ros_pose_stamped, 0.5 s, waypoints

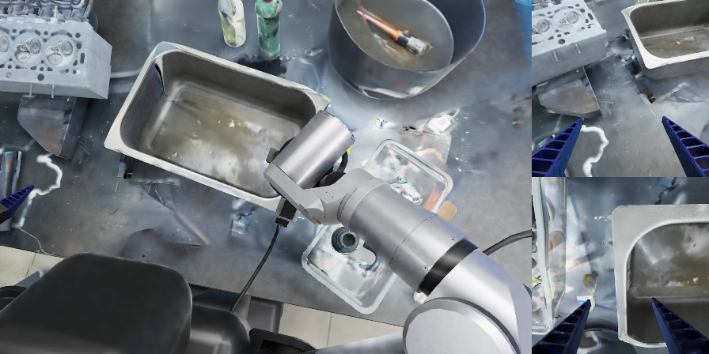R 376 -202 186, 14 -3 -99, 19 98 0, 78. L 251 420 217, 77 -30 -57, -37 -93 -2, 103. Camera 182 -169 874, 24 6 -97, 17 -98 -2
right_pose: {position: {x: 0.3759, y: -0.2024, z: 0.1855}, orientation: {x: 0.096, y: 0.993, z: -0.006, w: 0.073}}
right_gripper: {position: 0.0784}
left_pose: {position: {x: 0.2506, y: 0.4201, z: 0.2168}, orientation: {x: 0.869, y: -0.172, z: 0.458, w: 0.081}}
left_gripper: {position: 0.1034}

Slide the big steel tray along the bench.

right_pose: {position: {x: 0.3770, y: -0.2033, z: 0.1526}, orientation: {x: 0.096, y: 0.993, z: -0.009, w: 0.069}}
right_gripper: {position: 0.0661}
